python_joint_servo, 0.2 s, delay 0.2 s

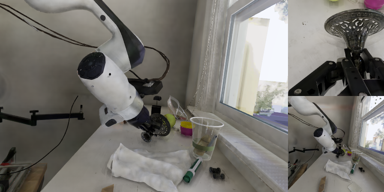R joints 30 -10 -41 -148 87 149 53, 526 -22 34, 61 49 -62, 63 -78 2, 23. Camera 317 -586 240, 28 95 -14, 96 -27 8
arm.servo_j([0.517, -0.175, -0.718, -2.578, 1.511, 2.592, 0.922])
arm.gripper.move(0.023)

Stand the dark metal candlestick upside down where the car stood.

arm.servo_j([0.524, -0.131, -0.725, -2.555, 1.544, 2.556, 0.905])
arm.gripper.move(0.000)
